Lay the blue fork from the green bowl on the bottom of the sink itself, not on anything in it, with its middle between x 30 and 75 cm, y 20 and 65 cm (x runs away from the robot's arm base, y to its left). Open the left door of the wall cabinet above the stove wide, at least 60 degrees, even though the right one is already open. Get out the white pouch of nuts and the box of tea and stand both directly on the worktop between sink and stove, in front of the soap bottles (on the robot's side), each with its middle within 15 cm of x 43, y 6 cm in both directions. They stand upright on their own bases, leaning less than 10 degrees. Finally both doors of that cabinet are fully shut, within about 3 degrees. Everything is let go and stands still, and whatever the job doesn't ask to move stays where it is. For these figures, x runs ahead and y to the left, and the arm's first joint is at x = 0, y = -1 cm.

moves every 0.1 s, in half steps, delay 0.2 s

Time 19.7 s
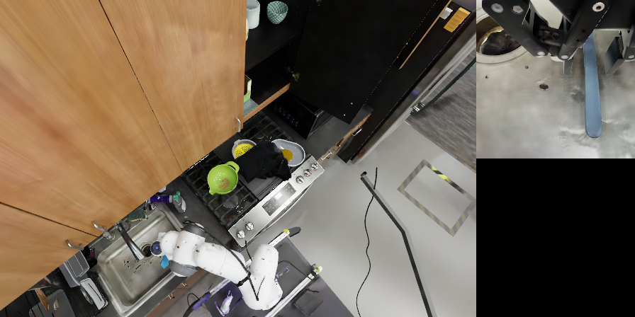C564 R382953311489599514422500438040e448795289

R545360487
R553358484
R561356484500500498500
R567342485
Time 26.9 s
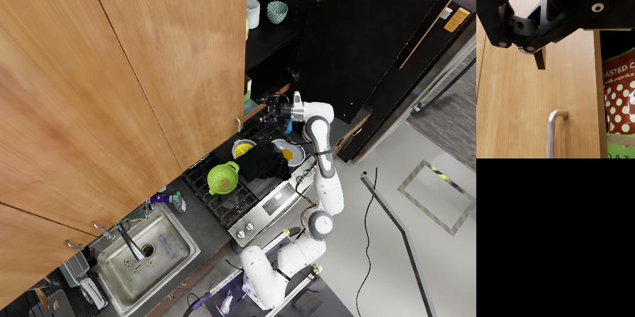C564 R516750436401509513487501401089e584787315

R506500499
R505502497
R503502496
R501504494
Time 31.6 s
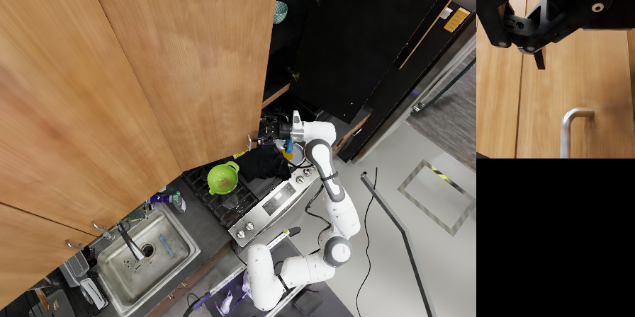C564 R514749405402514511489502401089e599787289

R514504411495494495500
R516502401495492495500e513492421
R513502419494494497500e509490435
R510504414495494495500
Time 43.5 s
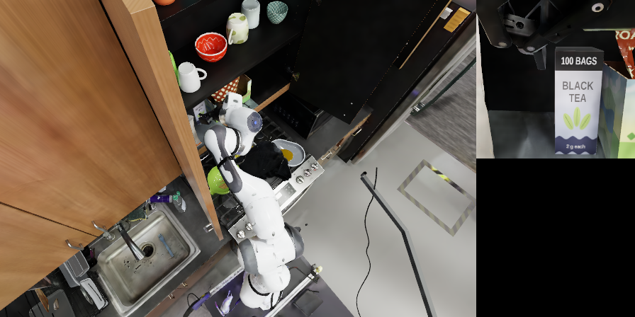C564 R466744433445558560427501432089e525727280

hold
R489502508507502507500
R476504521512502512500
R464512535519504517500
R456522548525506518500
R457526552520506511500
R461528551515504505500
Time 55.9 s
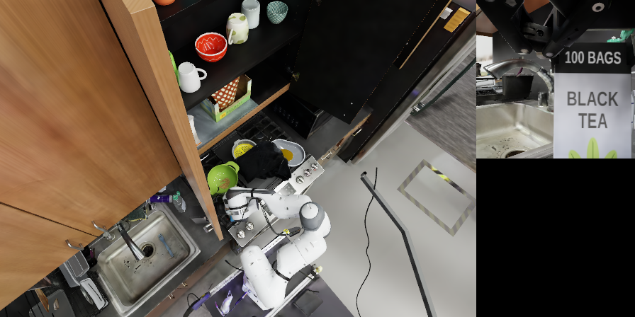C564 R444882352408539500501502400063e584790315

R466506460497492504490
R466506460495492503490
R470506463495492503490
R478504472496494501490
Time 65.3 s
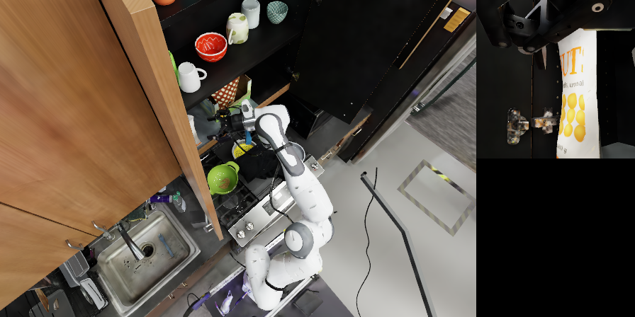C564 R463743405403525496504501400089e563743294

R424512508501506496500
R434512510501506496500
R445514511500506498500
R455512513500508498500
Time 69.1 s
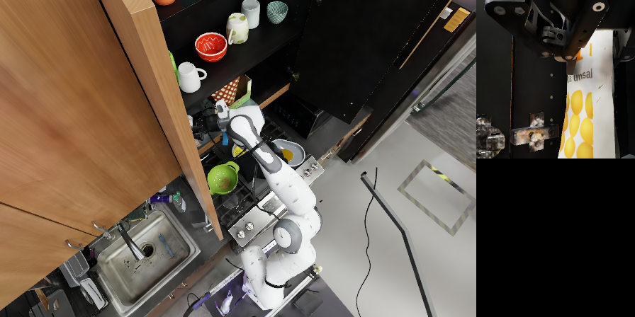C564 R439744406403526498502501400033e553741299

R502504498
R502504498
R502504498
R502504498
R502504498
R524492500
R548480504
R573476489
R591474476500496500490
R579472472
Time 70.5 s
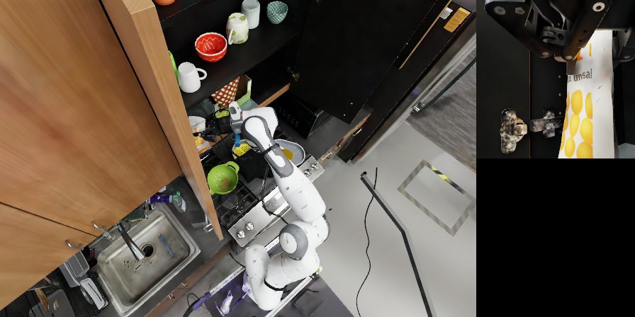C564 R454744403404527498502499400033e559740293

R573470447503492505490
R576472445503492505490
R576490443503492505490
R572508443503492505490
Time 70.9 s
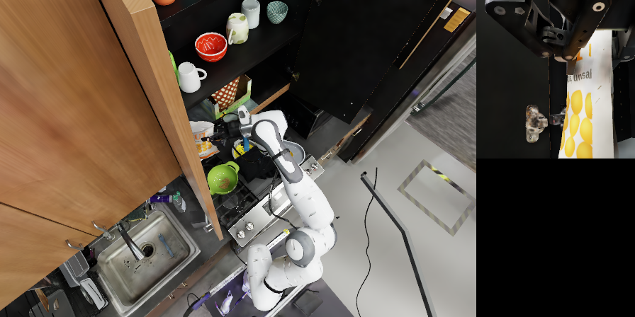C564 R463745396404528496504499400033e564740286

R566516444505490507490
R543496456505492509490
R533502461507492509490
R526510464507492509490
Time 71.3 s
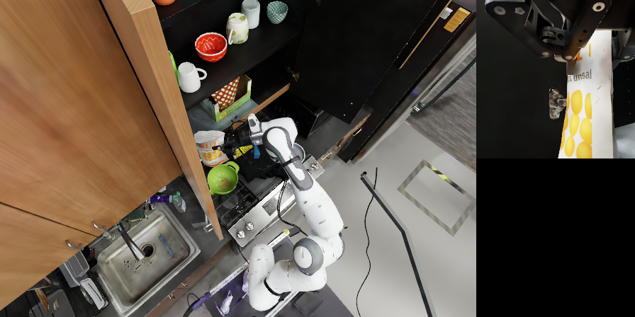C564 R473752389405530493507498400033e570742280

R526528464507492507490
R521512473507494507490
R525516474507494507490
R526520476507494509490
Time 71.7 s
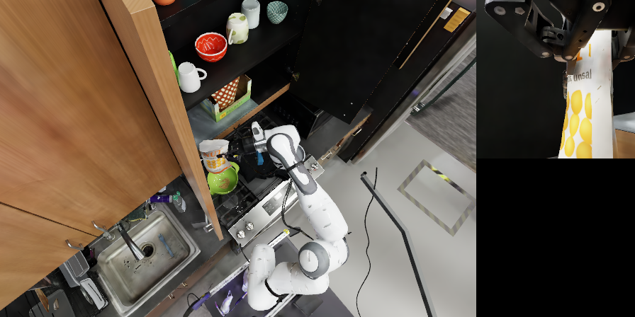C564 R477762384405529490510498401033e574744276

R528534476507494509490
R525518484505494509490
R525520482505494509490
R525522482507494509490
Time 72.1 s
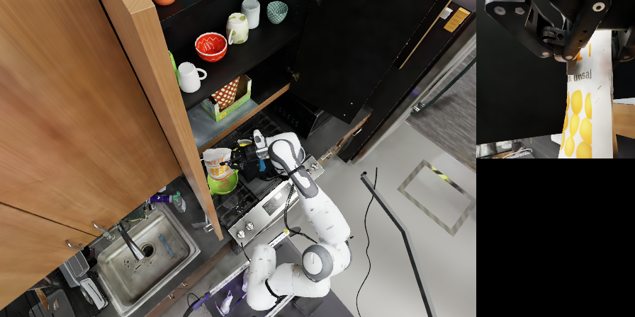C564 R480772380405529487513498401033e577746273

R528534478507494507490
R525518486507496507490
R527520484505496509490
R527524484505494509490
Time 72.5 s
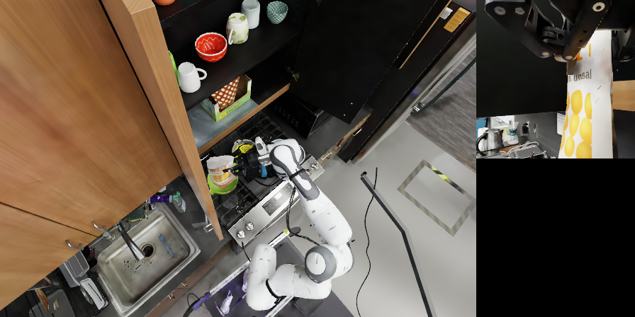C564 R483782376406529485515498401033e580748272

R529536482507494507490
R524520488507494507490
R523522485505494509490
R523526483505494509490
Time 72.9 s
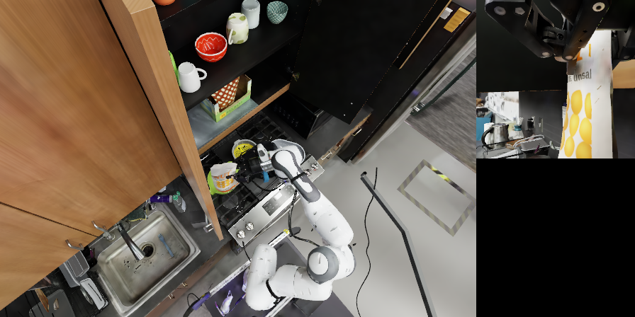C564 R486793372406529483517498402033e582750270

R526540480505494507490
R520522487505494507490
R517524482507494507490
R511528480507494507490
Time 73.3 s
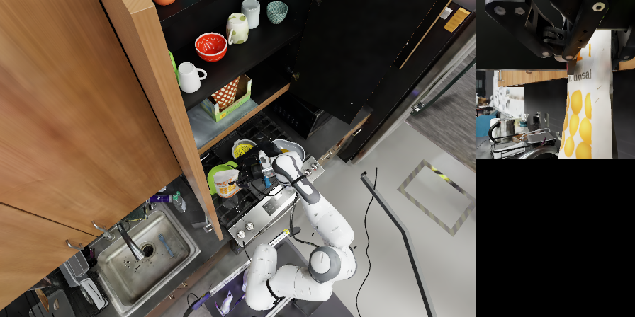C564 R488803367406529481520497402033e583752270

R510540475507494507490
R508526485505496507490
R503528482505498507490
R495530481505498507490
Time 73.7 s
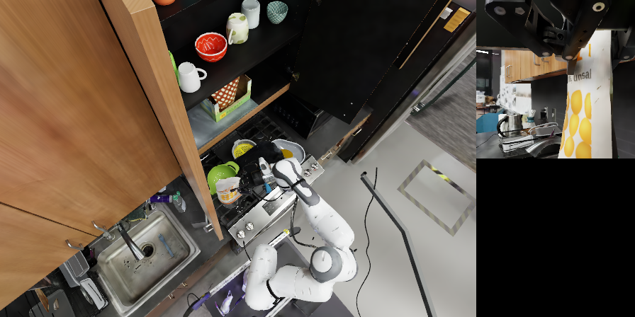C564 R489813362407529477523498403033e585753269

R490540474507498507490
R492526485507500507490
R485526481507500507490
R479526478507500505490
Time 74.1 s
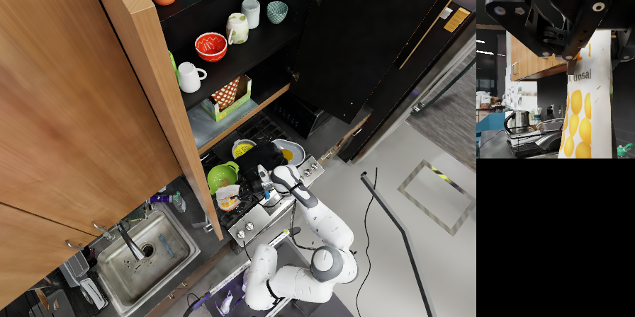C564 R488822355407528475525497403033e586754268

R472534471507498505490
R479522482507500505490
R473520479505500505490
R467520477505500505490
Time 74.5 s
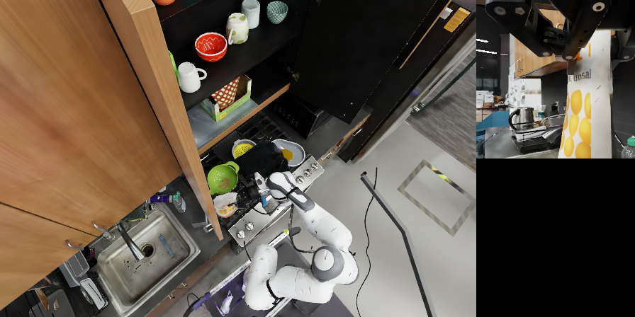C564 R485830348408528473527498404032e586755268

R460524469507500505490
R469514481507500507490
R463516478505500507490
R459516477505500507490
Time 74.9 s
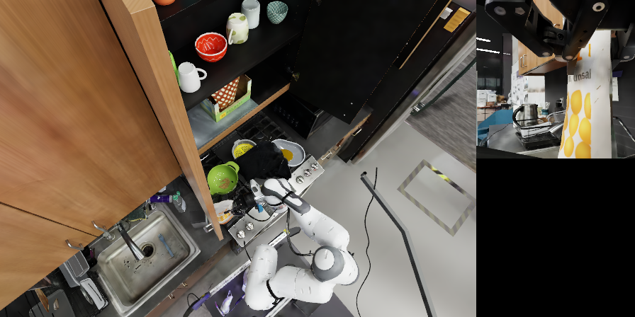C564 R480837340408528472528498404032e586755268

R450520472505500507490
R456510483505500507490
R452514482505500507490
R450518484507502507490
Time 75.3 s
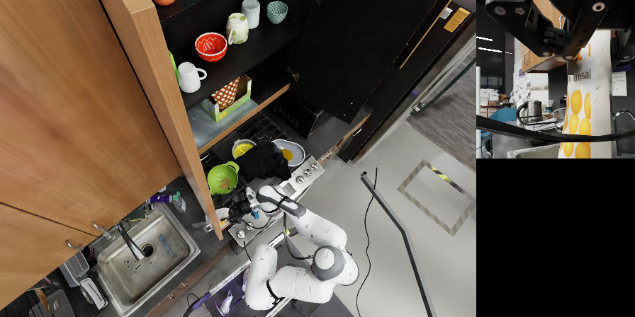C564 R475843332408528471529497404032e587756268

R445526479507502507490
R453514488505502509490
R457524493505504509490
R460536500505506509490
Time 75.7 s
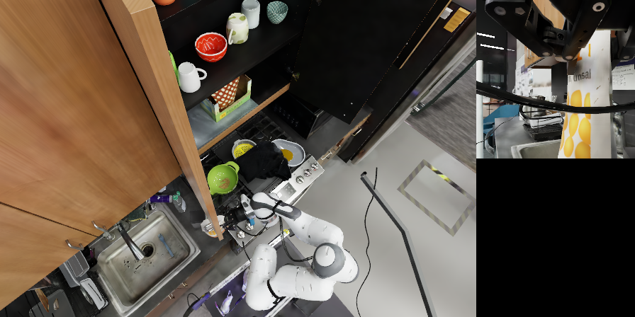C564 R469849324409529471530498405032e588757270

R460550498505506509490
R465534504505506509490
R470542511505506509490
R475552518507510507490
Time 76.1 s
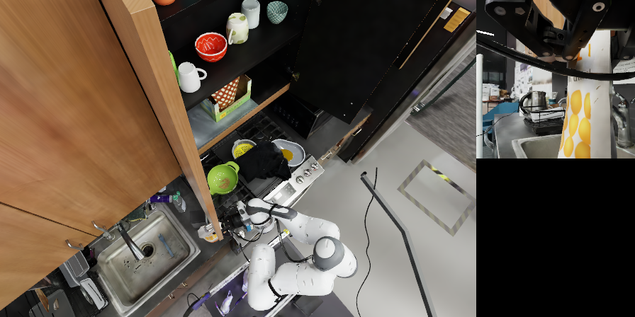C564 R465858319409530472529499404032e589760276

R478564521507510507490
R480552523505508509490e518562562
R480544523505508509490
R481540529505508507490
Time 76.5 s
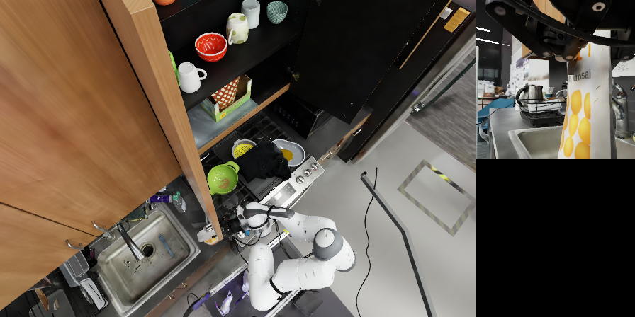C564 R463868316408530476526501403032e591765283

R485538532505508507490
R485534532503506507490
R486528534503506507490
R486524534503504507490
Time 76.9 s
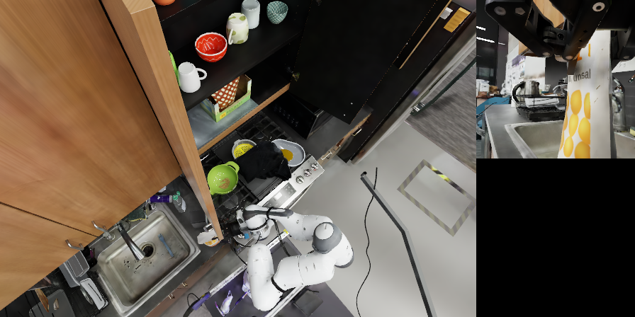C564 R462874315407530478523502403032e593771288

R487522532503504505490
R487520530503504505490e517556519
R487520528505502505490e518558517
R487520528505502505490
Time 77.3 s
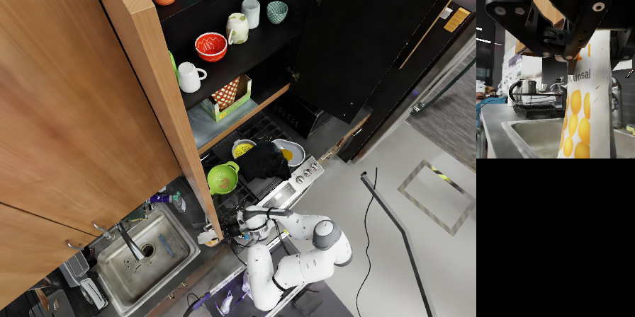C564 R462878315406529480521503402032e594775290

R487514528503502505490
R487510530
R487506528
R490506527
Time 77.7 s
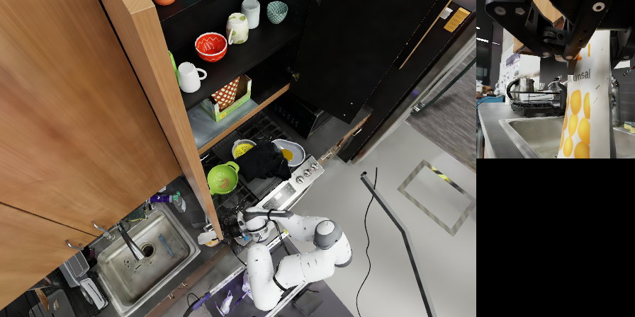C564 R462880315406529482520503402032e595779290

R490506527
R492506525
R490506523
R491504517
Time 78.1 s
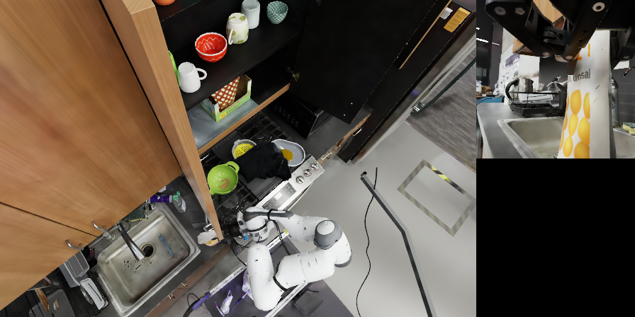C564 R462881316406529482520504402032e596780290

R494500509
hold
hold
R505498497
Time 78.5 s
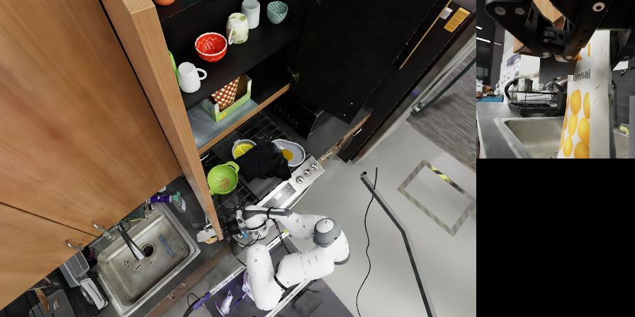C564 R460881319406528482520506402032e596783293

R505500497
R505500497
R505498497
R505498497
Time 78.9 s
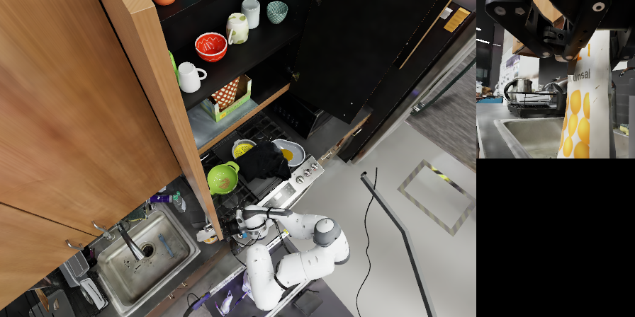C564 R460881319406528482520505402032e596783293

R505498497
R505498497
R505498497
R505498497
R503498496
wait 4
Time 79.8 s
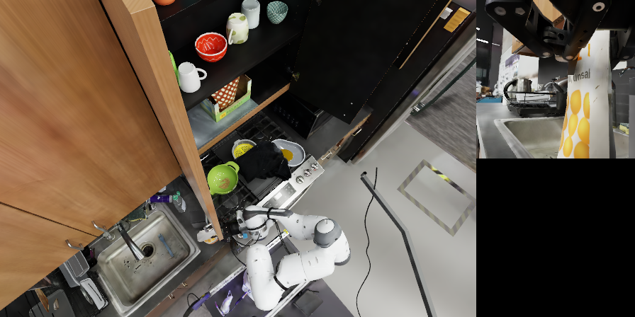C564 R461881319406528482520505402032e596783292

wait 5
R500508500
R500514500
R500522500
R500528500
R500526502e506532511
